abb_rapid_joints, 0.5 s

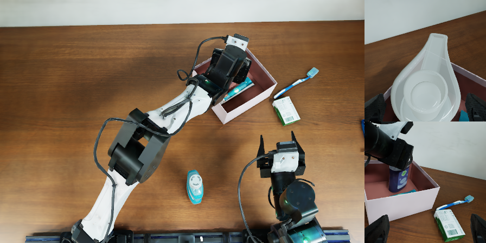R joints 18 5 4 -7 19 -11, 243 -229 189, 99 -2 -12, 1 -97 23, 71. L joints -42 137 109 -2 -16 -8, 530 -151 129, 80 -34 -50, -38 -92 1, 69. Camera -1 7 920, 37 0 -93, -1 -100 -1
T_ROB_R: MoveAbsJ [17.8,4.8,4.3,-7.5,19.2,-10.9], vmax, fine, tool0;
T_ROB_R: g_MoveTo 70.5;
T_ROB_L: MoveAbsJ [-41.5,137.1,108.7,-2.4,-15.7,-8.1], vmax, fine, tool0;
T_ROB_L: g_MoveTo 69.4;

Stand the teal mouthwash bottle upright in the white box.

T_ROB_R: MoveAbsJ [43.7,15.9,15.8,-18.3,40.5,2.3], vmax, fine, tool0;
T_ROB_R: g_MoveTo 69.6;
T_ROB_L: MoveAbsJ [-41.1,122.0,87.9,2.3,-15.5,-8.4], vmax, fine, tool0;
T_ROB_L: g_MoveTo 69.6;
